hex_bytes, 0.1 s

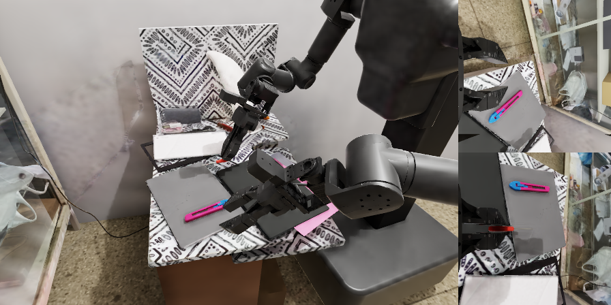R -10 558 767, -44 86 -24, -36 7 93, 12. L -4 506 446, -70 70 15, 13 -9 99, 50. Camera 708, 0 58 82, 100 0 0

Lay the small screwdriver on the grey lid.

8477A784082B7F580BFFF800800800800800800897
